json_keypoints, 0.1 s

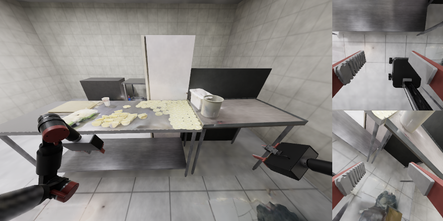R 424 -508 138, 76 5 -65, 44 -77 46, 70. L 444 405 110, 29 1 -96, 3 -100 0, 70. Base. Camera 100 2 583, 87 0 -50, 0 -100 0
{"right": {"points": [333.2, -514.1, 216.7, 404.0, -473.8, 117.8, 443.9, -543.1, 159.0]}, "left": {"points": [409.2, 404.1, 225.3, 445.2, 360.0, 110.5, 442.3, 449.9, 110.3]}, "base": [0.0, 0.0, 0.000]}

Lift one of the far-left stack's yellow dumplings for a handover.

{"right": {"points": [358.3, -495.4, 242.2, 421.6, -458.7, 137.0, 470.4, -517.7, 184.2]}, "left": {"points": [409.3, 404.1, 225.3, 445.2, 360.0, 110.5, 442.4, 449.9, 110.3]}}
